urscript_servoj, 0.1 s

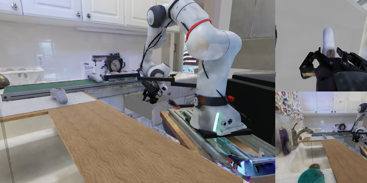R joints -66 47 -13 -110 88 154 -7, 128 -616 -144, 37 -27 -89, 44 -79 42, 72. Camera 400 591 237, -16 -96 -22, -99 17 0
servoj([-1.1520, 0.8216, -0.2286, -1.9261, 1.5378, 2.6847, -0.1271])
rq_move(45)

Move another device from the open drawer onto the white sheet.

servoj([-1.1536, 0.8516, -0.2235, -1.8978, 1.5477, 2.7017, -0.1369])
rq_move(165)
